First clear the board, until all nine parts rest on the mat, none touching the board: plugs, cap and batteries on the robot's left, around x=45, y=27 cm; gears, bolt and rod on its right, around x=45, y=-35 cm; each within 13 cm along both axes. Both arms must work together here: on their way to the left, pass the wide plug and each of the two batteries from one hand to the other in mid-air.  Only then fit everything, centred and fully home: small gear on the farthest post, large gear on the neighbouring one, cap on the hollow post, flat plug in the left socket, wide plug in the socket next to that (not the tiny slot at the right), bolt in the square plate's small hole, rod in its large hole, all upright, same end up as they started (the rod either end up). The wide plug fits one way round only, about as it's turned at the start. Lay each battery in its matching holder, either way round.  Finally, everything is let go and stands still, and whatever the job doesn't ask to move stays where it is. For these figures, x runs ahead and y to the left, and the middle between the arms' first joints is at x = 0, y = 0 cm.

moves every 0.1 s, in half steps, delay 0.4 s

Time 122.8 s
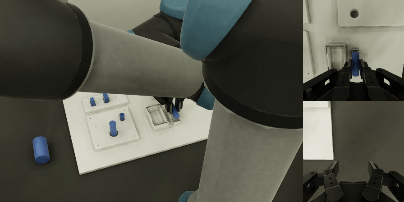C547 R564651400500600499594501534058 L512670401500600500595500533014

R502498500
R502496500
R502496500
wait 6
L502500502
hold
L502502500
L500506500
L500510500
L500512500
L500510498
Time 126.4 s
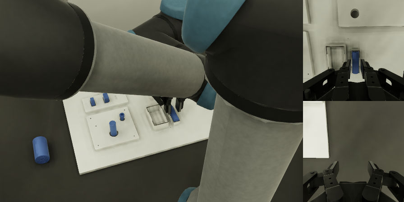C547 R565652400500600500594500534058 L512670401499600500594501533020

L502496500
L500498500
hold
hold
hold
L500500500500500500480
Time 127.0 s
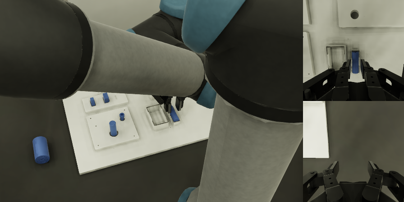C547 R565652400500600500594500534058 L512669401500600500594500533020

L500500500500500500480
L500504500500500500481
L500508500
L500512500
L498514500
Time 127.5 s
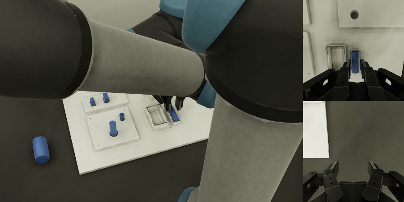C547 R565652400500600500594500534058 L512669401500600500594500533005

L498514500
L498512498
L498512498
L498512498
L498512500
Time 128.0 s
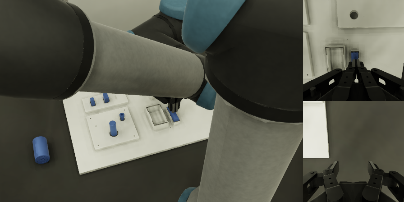C547 R565652400500600500594500534058 L512670402500600501594500533001

L498512498
L498514498
L498514498
L498512498
L496510497
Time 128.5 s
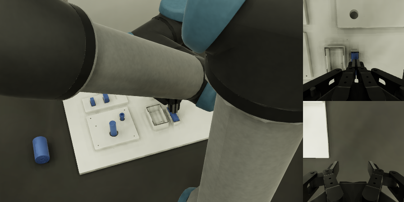C547 R565652400500600500594500534058 L512671402500600501594499533001

L496510497
L496510497
L496508497
L496508497
L498508498
L498506498
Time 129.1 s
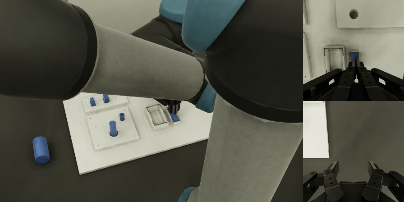C547 R565652400500600500594500534058 L512671402500600501594499533001

L498506498
L498488498
L498472498
L471444490
L448424483
L404434468
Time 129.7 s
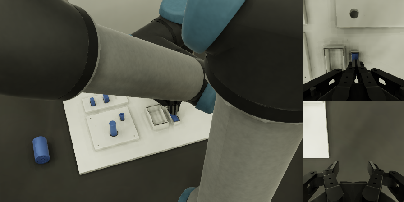C547 R565652400500600500594500534058 L512672401500600500594500533001

L380460459
L359482451
L361486453
L361490453
L361492453
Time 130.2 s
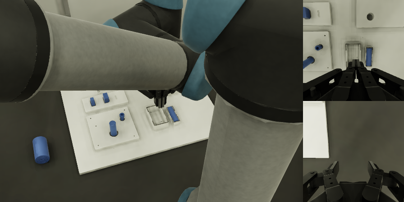C547 R565652400500600500594500534058 L496661396499600499594501533001

L359492451
L359490453
L359494453
L361498453
L384514460
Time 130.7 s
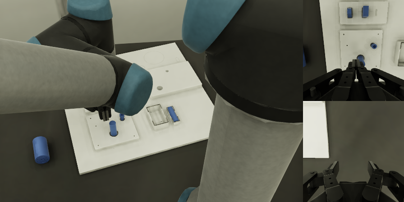C547 R565652400500600500594500534058 L464660384499600499594501533001

L406528468
L448534483
L475528493
L498514502
L500504502
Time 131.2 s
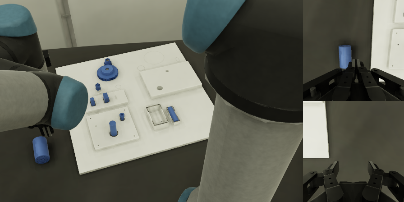C547 R565652400500600500594500534058 L435662374500600500594501533001

hold
hold
L500498502500502500540
L500498502500502500540
L500508502500502500540
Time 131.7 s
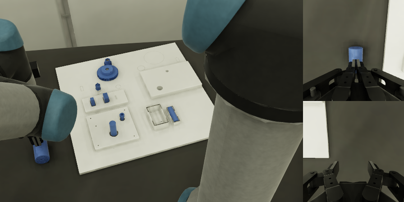C547 R565652400500600500594500534058 L432666373500600500594500533001

L500520500500500500532
L500532500500500500520
L500534498500500500509
L500528500
L500520498
